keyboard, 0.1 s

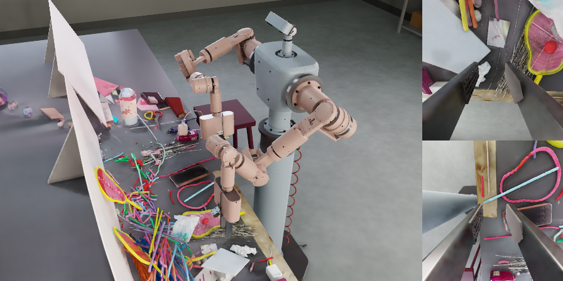R 34 1126 1546, 6 98 -17, -93 -1 -36, 35. L 55 1159 1126, -1 100 -5, -36 4 93, 40. Camera 1268, 0 56 83, 100 0 0

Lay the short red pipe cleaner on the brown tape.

esc
